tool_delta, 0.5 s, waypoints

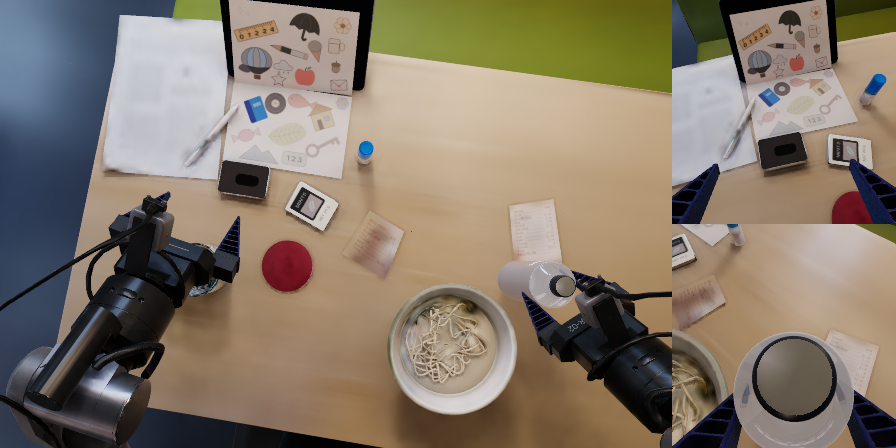R 308 747 -43, -38 71 59, 84 0 54, 66. L -193 687 64, 27 60 75, 94 0 -33, 103. Camera 904, -1 100 6, 100 1 0

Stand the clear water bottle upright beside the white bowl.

R413495428485500515458
